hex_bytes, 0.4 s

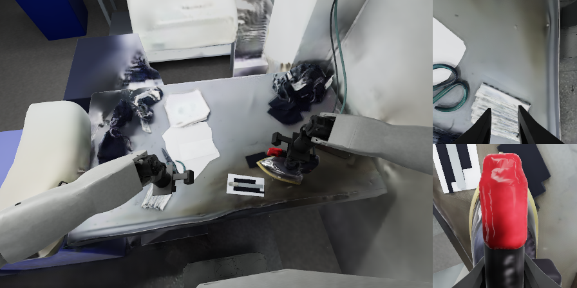R 285 747 355, -15 99 1, 26 3 96, 31. L -160 767 240, 19 98 1, 4 0 -100, 25. Base. Head -8 61. Camera 903, 0 88 48, 100 0 0

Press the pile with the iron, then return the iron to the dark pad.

9786A684E8057E978EFFF800800800800800800B84800800800800800
